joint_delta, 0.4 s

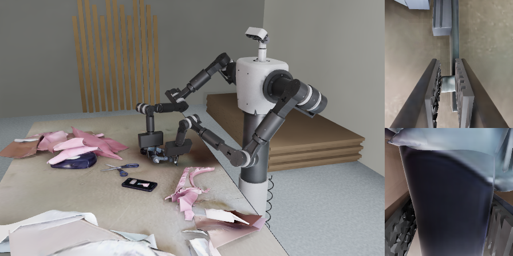R joints -42 79 51 -66 36 100 117, 583 -217 20, 1 1 -100, -100 -7 -1, 40. L joints -119 -102 151 -83 -30 80 20, 482 -63 46, 3 -47 -88, -100 -6 -1, 12. Camera 985 1618 874, -32 -88 -34, -94 34 0

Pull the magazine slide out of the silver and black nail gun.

R501499499500499502498460 L510500488489508513506488
